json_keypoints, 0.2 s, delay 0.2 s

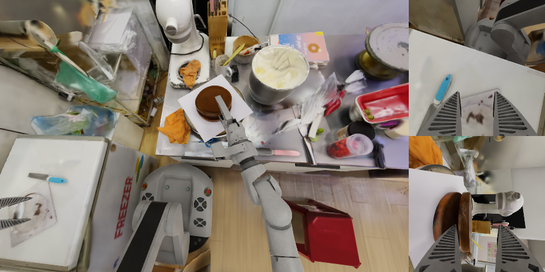R 504 -307 200, 90 40 -17, 15 7 99, 88. L 56 444 149, 8 -22 -97, -94 -34 0, 72. Camera 221 -314 731, 28 11 -95, 7 -99 -9
{"right": {"points": [396.0, -355.9, 220.2, 495.7, -311.0, 147.2, 512.0, -303.6, 253.4]}, "left": {"points": [46.5, 469.6, 265.8, 12.7, 428.0, 148.9, 99.3, 459.4, 149.0]}}

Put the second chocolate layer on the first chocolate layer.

{"right": {"points": [354.5, -371.4, 219.2, 453.0, -325.7, 144.5, 470.5, -318.1, 252.1]}, "left": {"points": [46.3, 469.8, 265.6, 12.8, 428.4, 148.7, 98.9, 459.7, 148.9]}}
